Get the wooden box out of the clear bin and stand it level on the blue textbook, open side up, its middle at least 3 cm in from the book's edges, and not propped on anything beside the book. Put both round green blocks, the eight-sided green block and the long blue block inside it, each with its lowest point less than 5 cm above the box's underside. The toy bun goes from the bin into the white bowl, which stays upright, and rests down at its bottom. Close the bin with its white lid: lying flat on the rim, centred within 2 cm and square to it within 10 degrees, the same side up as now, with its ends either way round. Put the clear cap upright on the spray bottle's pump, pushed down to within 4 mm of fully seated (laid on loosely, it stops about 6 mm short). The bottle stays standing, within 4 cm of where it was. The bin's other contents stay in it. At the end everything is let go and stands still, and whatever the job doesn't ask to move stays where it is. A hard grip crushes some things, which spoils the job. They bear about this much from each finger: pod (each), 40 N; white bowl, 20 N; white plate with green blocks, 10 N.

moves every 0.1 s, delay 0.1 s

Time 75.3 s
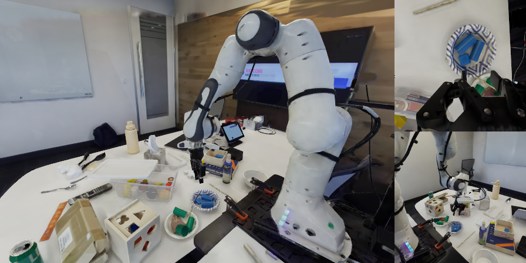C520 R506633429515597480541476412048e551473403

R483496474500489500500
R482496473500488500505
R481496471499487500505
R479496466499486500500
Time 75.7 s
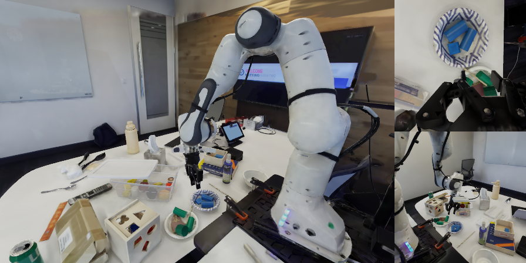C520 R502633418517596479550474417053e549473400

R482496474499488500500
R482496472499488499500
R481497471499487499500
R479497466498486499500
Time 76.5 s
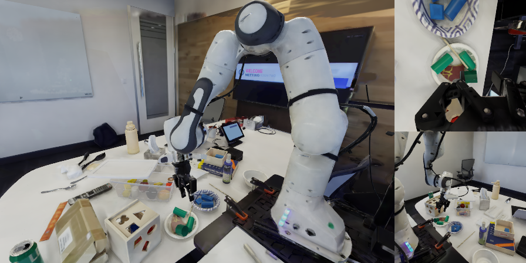C520 R494632397522595479565470430053e544473395

R480501480499491499500
R481502484499492499500
R483502492500494499500
R483502496500495500500
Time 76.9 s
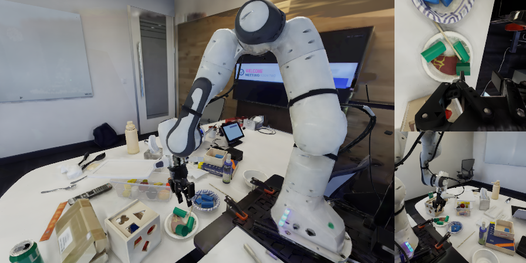C520 R492632389524595479570468436053e543473393

R483503497500495500500
R482503497500495500500
R482503496500495500500
R482502496499495499500
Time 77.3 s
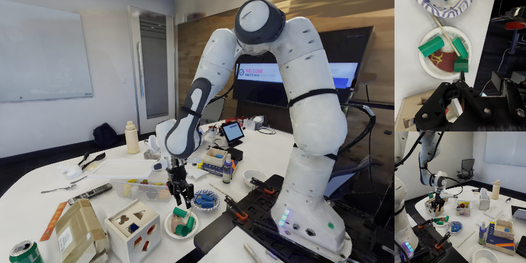C520 R491632387524595480572468438053e542473392

R482502495499496499500
R482502497500496500500
R483502500500497500500
R485502502
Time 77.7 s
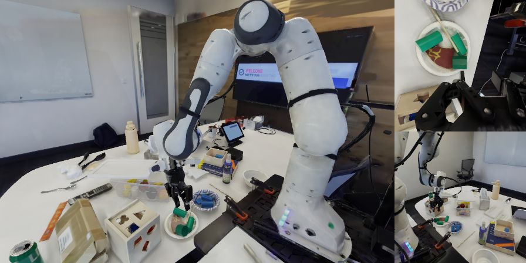C520 R490632385525595479573467440053e541474392

R485502504
R486502504
R486502504
R487502504
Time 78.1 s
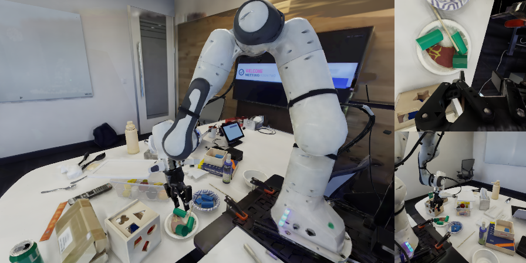C520 R489632385525595480574468441053e540474392

R490502503
R495502502
hold
hold
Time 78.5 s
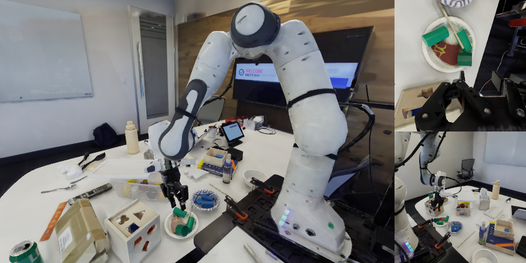C520 R486633386526595480574467441053e539476393

R502499500
R502498500
R502498499
R502498499
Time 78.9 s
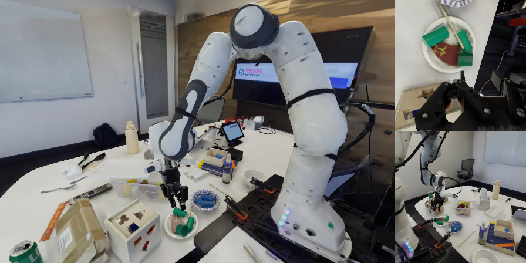C520 R487633386526594480574467441053e539476394

R502498500
R502498500
R502498500
R502498500
R502498500
R502498500
R502498500
R502498500
R501498501
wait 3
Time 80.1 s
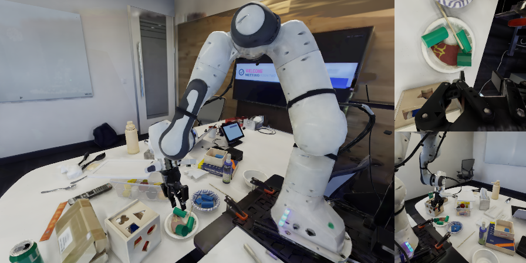C520 R487632386526595480574468441053e540475393

hold
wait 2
R501512498501499501505
R503523497502499502505
R504537496503499504505
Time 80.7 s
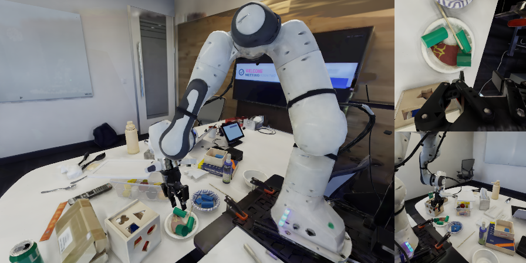C520 R488633386526595480574468441058e539476393

R503547495503499505500
R502541495502499504500
R500540495
R498537497
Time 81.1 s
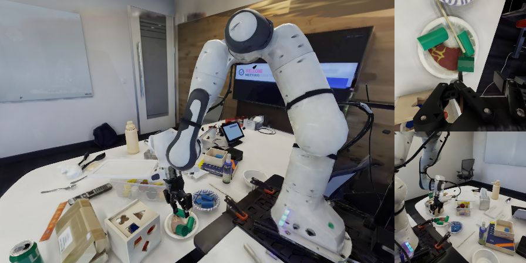C520 R490643384523596482576471441060e535480395

R496532499
R495531500
R493529501
R492527501
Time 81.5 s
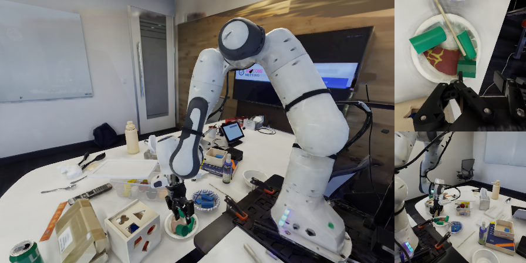C520 R491649383522596482576472441060e532484396

R492525501
R492521501
R492520502
R493520502
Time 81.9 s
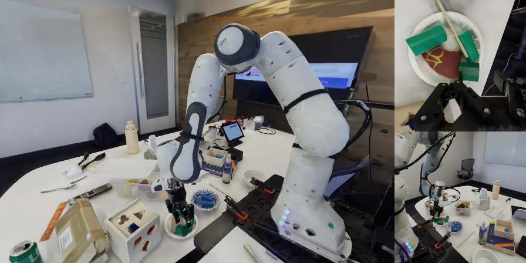C520 R492652383522596482576471441060e530487396

R493521502
R494521501
R493518501
R493516502
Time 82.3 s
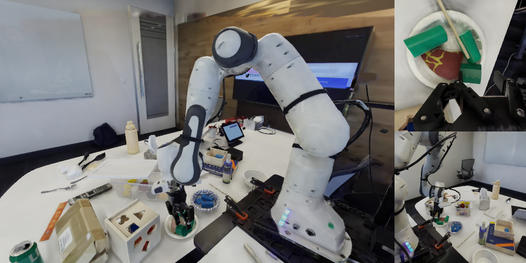C520 R491654383522596482576472441060e529488397

R494514501
R494514501
R494514501
R494514501
R495512500
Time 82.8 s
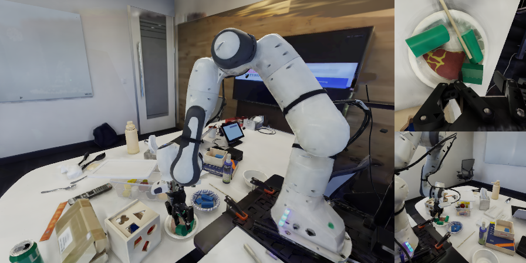C520 R491655383522596483576472441060e528490397

R497509500
R497504501
R498500502
R499497502
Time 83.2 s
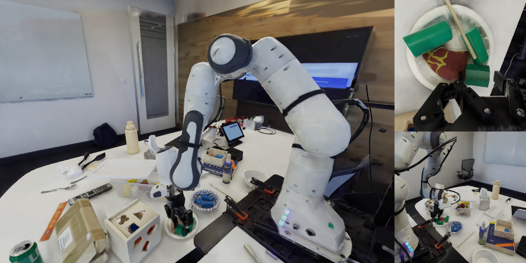C520 R490659383522596483576473441060e526492397

R500496501
R501496500
R502496500
R502496500
R502496500
R502496500
R502497500
R502497500
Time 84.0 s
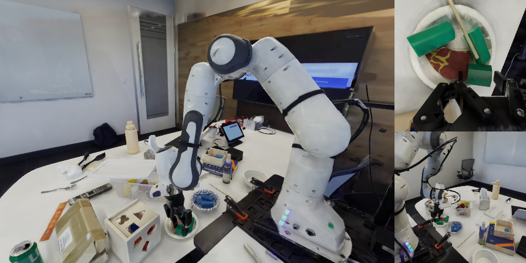C520 R489658383521596483576473441060e526492397

R503498499
R503498499
R503499499
R502499499
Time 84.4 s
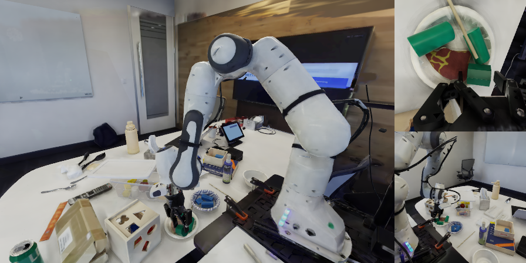C520 R490658383521596483576473441060e526492397

hold
hold
hold
hold
R500500500500500500460
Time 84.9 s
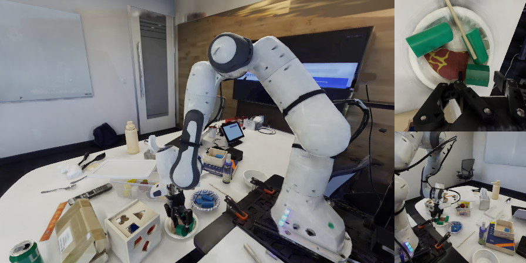C520 R490658383521596484576473441060e526492396

R500500500500500500460
R500500500500500500460
R500500500500500500460
R500500500500500500460
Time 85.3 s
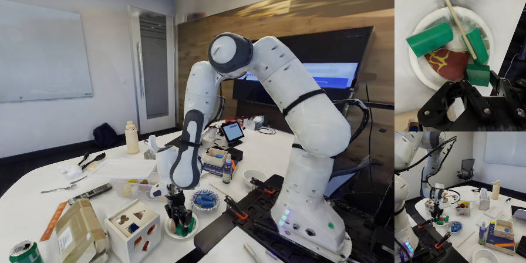C520 R490658383521596484576473441043e526492396

R500500500500500500460
R500500500500500500460
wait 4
R500486500
R500472500
R502452508500502500490
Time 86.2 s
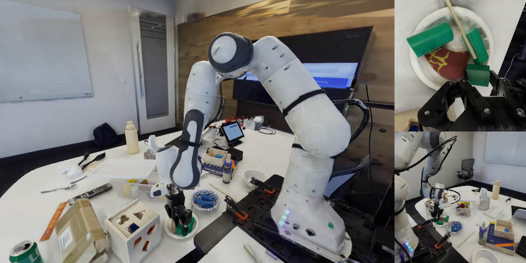C520 R490656383521596484576473441043e528489396

R505436517501505501490
R510442529501508502490
R515453537501511503490
R518467540500513504490
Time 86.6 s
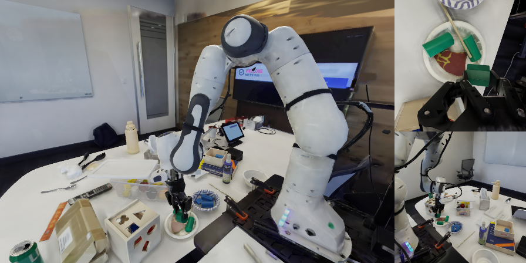C520 R490641391519597485573476436043e537480396

R514481527499509503490
R511488527499509504490
R508491528499509505490
R507491535499511506490
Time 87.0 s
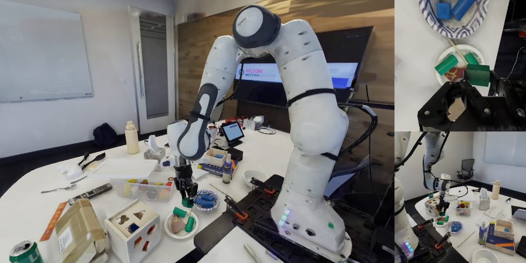C520 R495636402515598485566478428043e545474398

R505493529499508506490
R505493534500509506490
R505493536501510507490
R506492541501511507490
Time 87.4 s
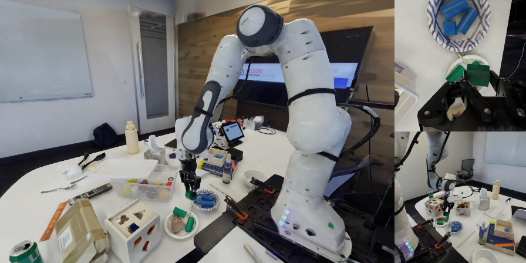C520 R498634412510598484558481421043e550473401

R505494533501508506490
R507494536501509506490
R506494538501510507490
R507493543501511507490
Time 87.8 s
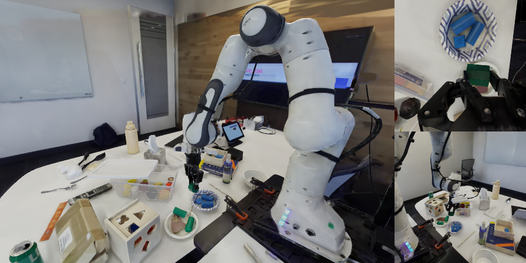C520 R501633423505599485550484415043e554472404

R505494535501508506490
R505494537501509506490
R503495540501510506490
R503494546502511507490
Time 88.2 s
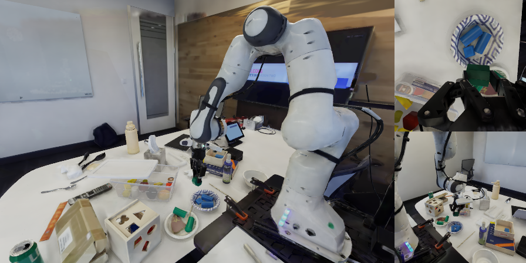C520 R505631433499599486541487410043e558471406

R501496539502508506490
R501496541502508506490
R501497543501509507490
R502496549502511507490
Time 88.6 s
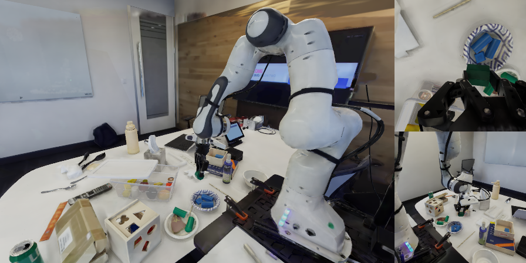C520 R508629444495599488532490406043e562471408

R500498541501509506490
R500500542501509506490
R500501543501510507490
R501502549501511508490
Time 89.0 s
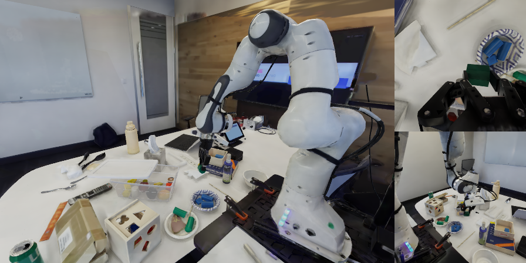C520 R511627455490599491522493403043e566472410

R499504541501508507490
R498505543501509507490
R497506544501510507490
R497505550501511508490
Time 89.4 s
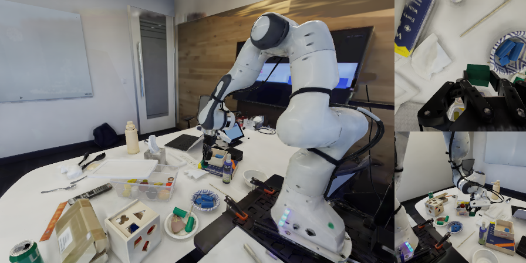C520 R515625467486599494511495401043e569473413

R496506542501508507490
R498507544501509507490
R498507545501510507490
R499506551502511508490
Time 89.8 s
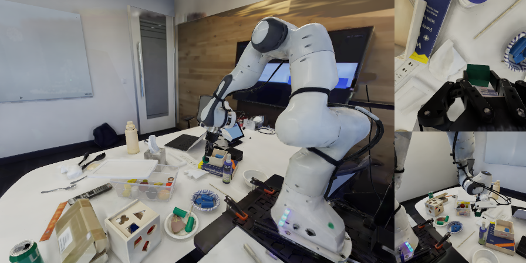C520 R518625478482598497501497400043e572475417

R497507542501509507490
R498507545501509507490
R499508546501510508490
R500507552502512508490
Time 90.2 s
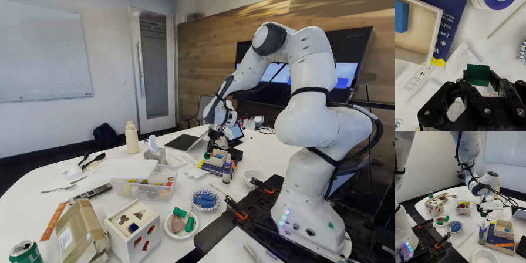C520 R520624489478597501491499400043e574478420

R498508543501510507490
R499508545502510507490
R499509547501511507490
R500508553502513508490
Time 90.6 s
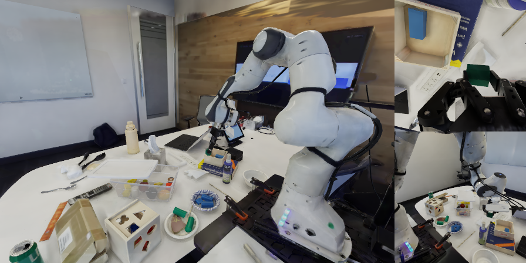C520 R523623500474596505481500402043e576481424

R499509544501511507490
R500510544501511507490
R499511541501510506490
R498510540501510506490
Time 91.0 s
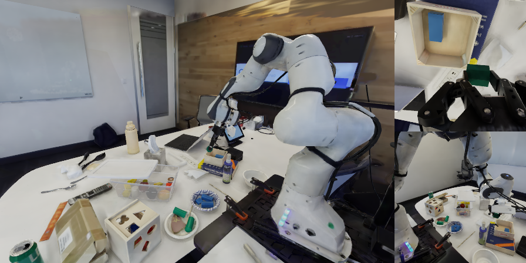C520 R526623512471595510472501404043e578484427

R498510537501509506490
R498510532500508505490
R497510524500506504490
R496510521500505504490
